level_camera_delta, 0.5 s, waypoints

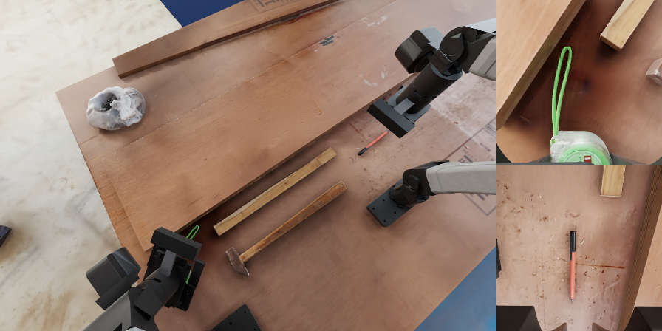R 403 491 343, 1 100 0, -61 0 79, 28. L -171 579 -62, 11 94 32, 93 2 -36, 61. Camera 584, 0 93 38, 100 0 0

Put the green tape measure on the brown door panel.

R500500500500500500502 L504505494499501499459
